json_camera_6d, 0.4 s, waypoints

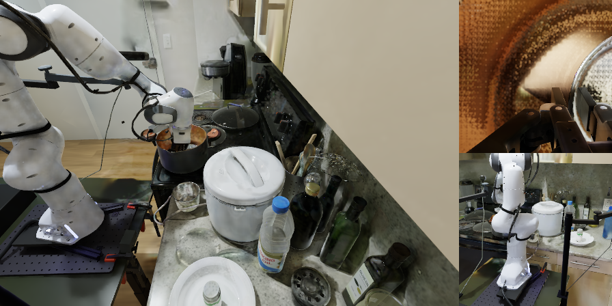R -240 25 987, -22 70 68, 51 -51 70, 17. Camera 639, 0 -80 -59
{"arm": {"position": [-0.240, 0.025, 0.987], "rotation": [-0.833, -0.497, 0.243, 0.507, -0.508, 0.696], "gripper": 0.017}}

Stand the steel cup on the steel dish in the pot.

{"arm": {"position": [-0.223, -0.060, 0.898], "rotation": [-0.840, -0.485, 0.245, 0.501, -0.519, 0.692], "gripper": 0.018}}
